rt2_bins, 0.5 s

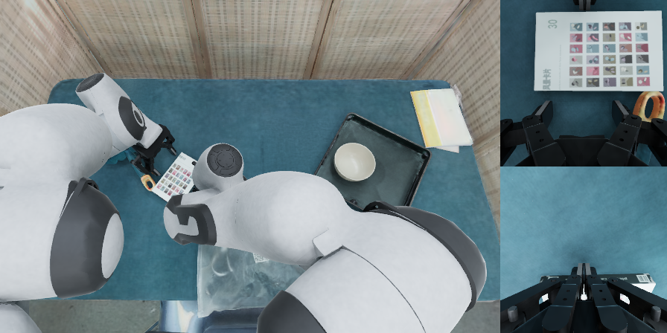R 499 129 26, 15 29 -95, -88 47 1, 1. L 570 250 16, -17 -28 -94, -87 48 1, 70. Camera 226 -19 863, 37 1 -93, 4 -100 1

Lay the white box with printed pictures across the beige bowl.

0 128 128 128 128 128 128 255 128 128 128 128 128 128 45
